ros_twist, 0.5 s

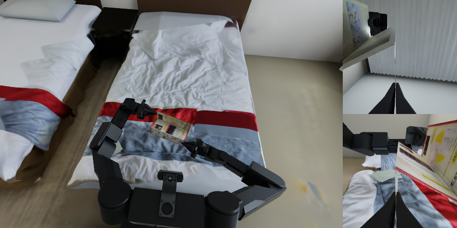R 355 -51 216, 27 96 6, 95 -28 10, 1. L 485 122 299, -22 -98 -3, 97 -22 3, 1. Camera -101 -2 1152, 57 3 -82, 9 -100 3

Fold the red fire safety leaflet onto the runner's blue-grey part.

right_twist: {linear: {x: 0.030, y: -0.015, z: 0.014}, angular: {x: -0.03, y: -0.08, z: -0.01}}
right_gripper: {position: 0.000}
left_twist: {linear: {x: -0.054, y: 0.014, z: -0.069}, angular: {x: -0.04, y: -0.11, z: -0.01}}
left_gripper: {position: 0.000}
